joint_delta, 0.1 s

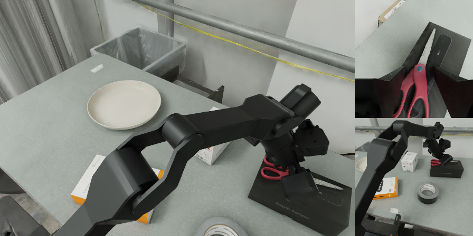R joints -23 144 126 -41 20 30, 534 -285 90, 32 -50 -81, -84 -53 0, 49. Camera 110 -232 581, 60 40 -70, 56 -83 0

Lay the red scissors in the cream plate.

R500505507495501499456
